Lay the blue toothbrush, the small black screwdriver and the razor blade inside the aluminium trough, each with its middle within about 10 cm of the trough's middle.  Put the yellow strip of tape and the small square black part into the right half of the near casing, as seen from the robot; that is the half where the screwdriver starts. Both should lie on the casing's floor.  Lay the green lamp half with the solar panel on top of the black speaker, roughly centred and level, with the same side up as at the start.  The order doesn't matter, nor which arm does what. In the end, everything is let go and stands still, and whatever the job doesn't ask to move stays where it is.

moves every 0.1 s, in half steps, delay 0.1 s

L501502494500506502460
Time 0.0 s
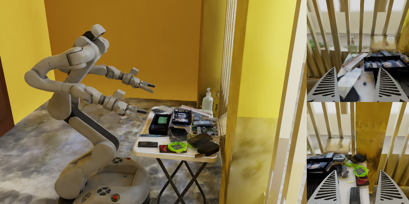C520 R488663634592538493493501400119e330610667 L502661764592538494492503400110e339610765

L501504488500512504460
L504504478501522508460e514518577
L505506469501530510460e524526598
L508508459505536512460
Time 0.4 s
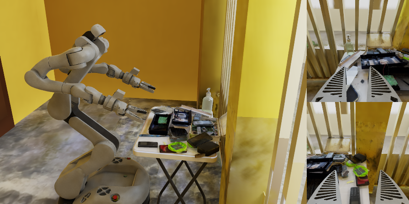C520 R488663634592538493493501400119e330610667 L502664761588544480476502403035e342614775

L508508459505536512482
L510504459505536510500
L510504459505536510500
L508508461505536512500
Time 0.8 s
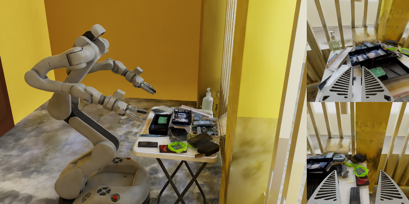C520 R488663634592538493493501400119e330610667 L502665753578551463455503411025e352621790

L508510465507536511500
L509510467509536509500e594516597
L509510467509538509500e598502594
L507512469511538509500
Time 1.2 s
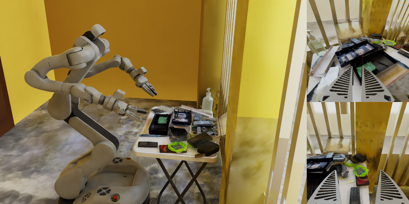C520 R488663634592538493493501400119e330610667 L503668746561558447434502425025e369625807

L509510471511536509500
L509510469511534507500
L509510469513536507500
L507510469513536507500
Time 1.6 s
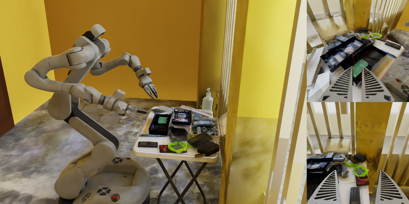C520 R488663634592538493493501400119e330610667 L503671739543566438417502445025e389622820

L509508473513536505500
L509506473515536505500
L511506473514536503500
L515504474514534501500
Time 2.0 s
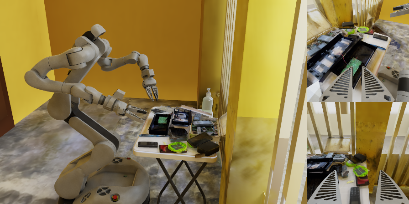C520 R488663634592538493493501400119e330610667 L502674731521574436404501470025e413613828

L515502474514534501500
L517498474514536499500e609422509
L522496478514536497500e608424499
L530496483516534494500
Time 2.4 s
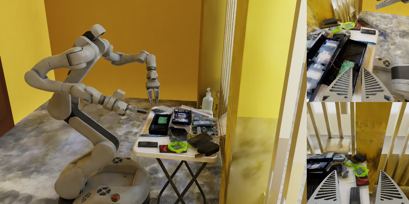C520 R488663634592538493493501400119e330610667 L500679724501580440400498496025e434604828

L532488479513534493500
L540482474513534489500
L535484466511534491500
L530484463509534491500e588488461
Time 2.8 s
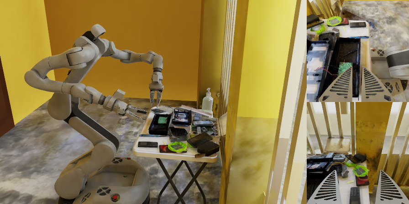C520 R488663634592538493493501400119e330610667 L502681719488585449402499521025e453600822

L526488461509536491500e586470459
L533486466511536489500
L533486464511534489500
L531488465509534487500
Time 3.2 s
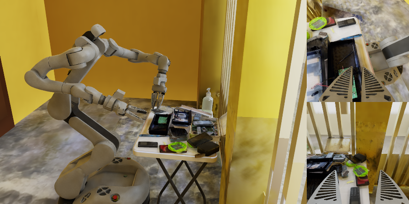C520 R488663634592538493493501400119e330610667 L502683714479589459409498542025e467595814

L531488465509536487500
L526492463509536487500e570438438
L528488461509536487500
L526488459509536487500
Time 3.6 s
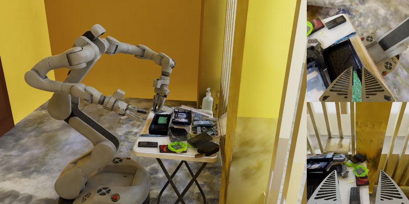C520 R488663634592538493493501400119e330610667 L505684707476593473424500566025e481585801

L518498460509536487500
L516498460509536487500
L512502463509536487500e537456426
L514502462507538487500
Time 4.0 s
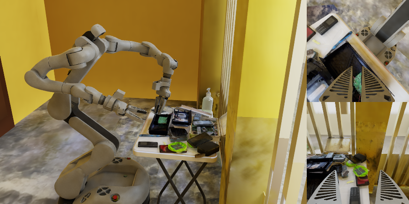C520 R488663634592538493493501400119e330610667 L506686702477596484440499580025e489579790

L516500462505538485500
L507520469505532489500
L505536473505528491500e516482436
L502542482504516496500e511482449
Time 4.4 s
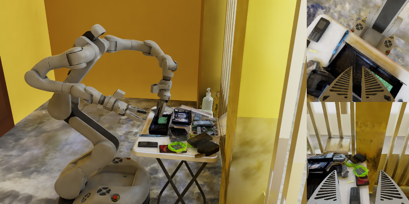C520 R488663634592538493493501400119e330610667 L507692696482598493461499592025e493576778

L509526485500508496500
L503524494
L502524498e504486478
L500522498500502498500e503478474
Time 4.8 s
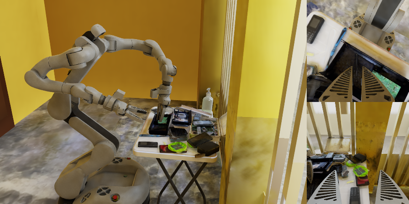C520 R488663634592538493493501400119e330610667 L507698695482598493463499593025e494575772

L509506493
L503506494
L500510498e502484478
L500514500502502500500e501480474
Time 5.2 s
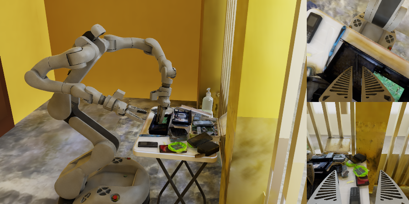C520 R488663634592538493493501400119e330610667 L507700695483598494464500593025e494572769

L507504493
L503506494
L500504498
Le499490492
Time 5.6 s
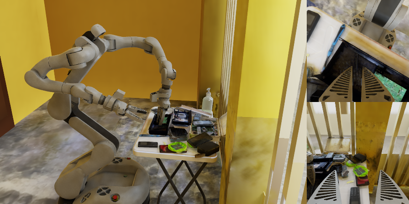C520 R488663634592538493493501400119e330610667 L508701694484599494464500593025e494570766

Le499490492
L504496496
hold
hold
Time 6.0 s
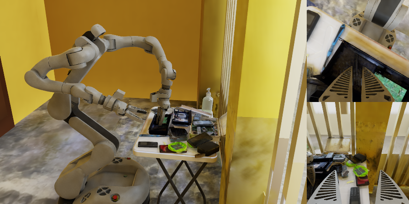C520 R488663634592538493493501400119e330610667 L508701694484599494464500593025e494570766

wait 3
L500504500
L500510500
L500512498
L500510500e501490486
L500510500e500488484
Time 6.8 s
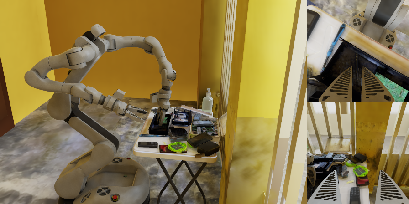C520 R488663634592538493493501400119e330610667 L508703694483598494464499593025e494570764

L506504495
L502508496
L500508498
L498512500
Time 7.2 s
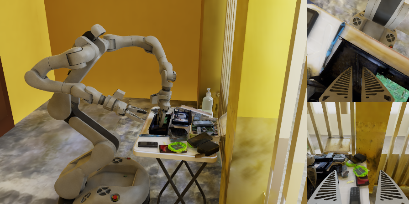C520 R488663634592538493493501400119e330610667 L508704693484599494464500593025e494569762

L498514500e501496486
L500514500e500494484
L504504496
L502506498
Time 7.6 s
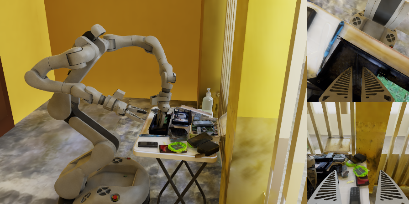C520 R488663634592538493493501400119e330610667 L508706694484599494464500593025e494569760

L500510500
L498512500
L498510500
L500508502
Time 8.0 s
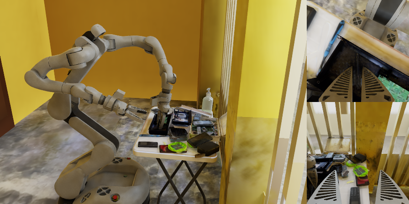C520 R488663634592538493493501400119e330610667 L508708693484598494464500593025e495570760

L500508502
L500508502
L500508500
L500506500e499494490
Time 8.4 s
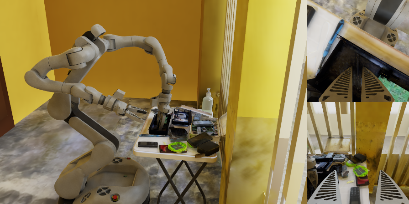C520 R488663634592538493493501400119e330610667 L508709693484598494464500593025e495570759

L500506502e499494490
L500500500
hold
hold
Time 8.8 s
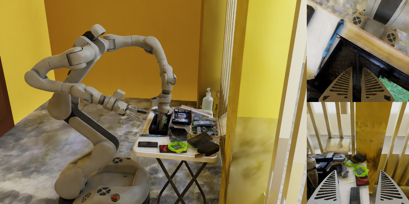C520 R488663634592538493493501400119e330610667 L508709693484598494464500593024e494570758

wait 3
L500502500500500500495
L500502500500500500495
L500502500500500500490
L500502500500500500490
L500500500500500500492
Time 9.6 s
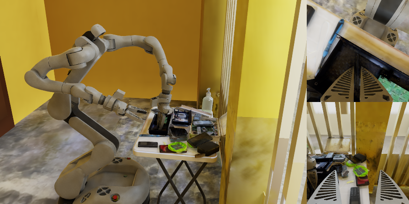C520 R488663634592538493493501400119e330610667 L508709693484599494464500593010e494570758

L500500500500500500495
L500500500500500500495
L500500500500500500495
L500500500500500500495
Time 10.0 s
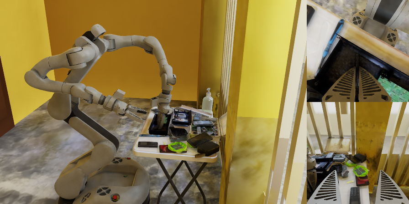C520 R488663634592538493493501400119e330610667 L508708693484598494465500594006e494568759

L500490500500500500505
L500480500
L502458500
L504440500
L504458500
L504482500
